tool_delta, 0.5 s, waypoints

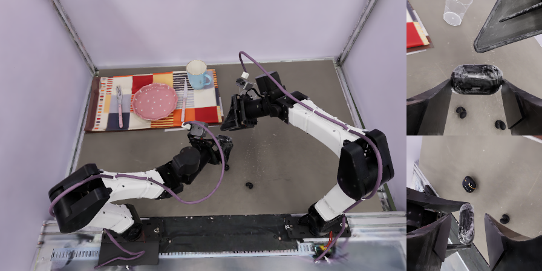R 47 769 475, -80 58 18, 60 70 38, 47. L 24 796 427, 54 18 82, 80 -42 -44, 67. Camera 951, -4 87 50, 100 5 0

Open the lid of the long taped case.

R497504502499500501501 L499500500500500500459
